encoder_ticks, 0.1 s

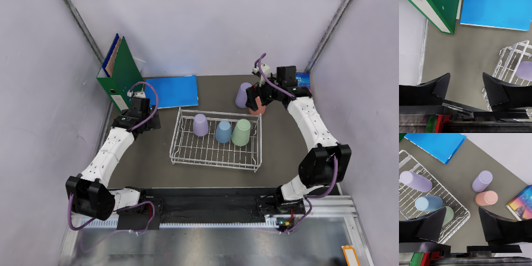R joints 6 89 84 -37 -24 -22, 411 -204 231, 61 48 -63, 62 -78 0, 86. L joints -14 71 62 -41 -21 -19, 315 282 182, 65 21 -73, 25 -97 -6, 86. Camera -163 8 944, 49 4 -87, 0 -100 -4
2114,3065,3000,1622,1771,1796,86,1892,2858,2752,1576,1806,1834,86

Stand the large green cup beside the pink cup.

2173,2992,2904,1640,1842,1855,86,1892,2858,2752,1576,1806,1834,86
